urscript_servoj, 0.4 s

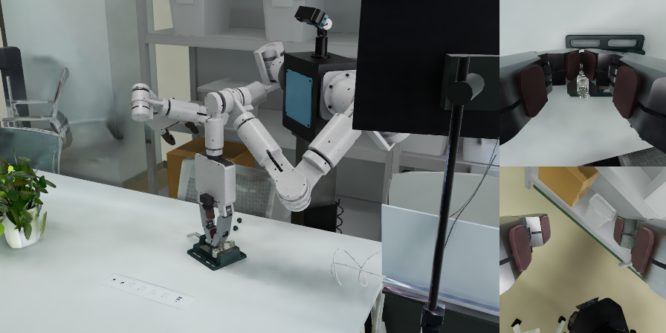R joints 161 -101 -83 -35 118 -135 -107, 382 -558 181, -49 -61 -62, -87 28 41, 101. L joints -138 -82 139 -106 -49 125 -88, 483 273 77, 1 0 -100, 30 -95 0, 19. Camera 903 1738 885, -32 -88 -34, -94 34 0
servoj([2.8132, -1.7698, -1.4553, -0.6178, 2.0663, -2.3508, -1.8729]) # right
rq_move(0) # right
servoj([-2.4030, -1.4296, 2.4304, -1.8450, -0.8613, 2.1784, -1.5275]) # left
rq_move(207) # left

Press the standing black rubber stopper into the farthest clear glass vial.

servoj([-2.3941, -1.4269, 2.4342, -1.8477, -0.8549, 2.1721, -1.5262]) # left
rq_move(208) # left
